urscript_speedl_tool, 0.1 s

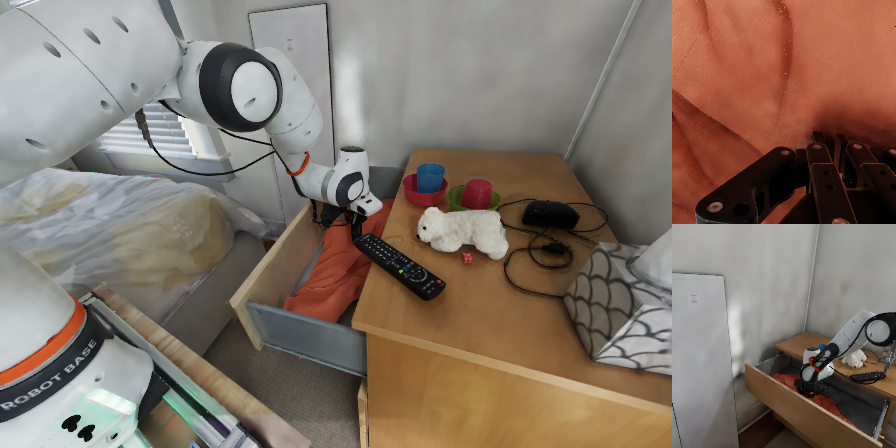R 16 625 709, -1 100 -1, 8 1 100, 10. Camera 421, -6 60 80, 100 9 0

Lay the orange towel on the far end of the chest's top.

speedl(in_tool([-0.006, 0.004, -0.133, 0.00, 0.00, 0.00]), a=5)
rq_move(255)
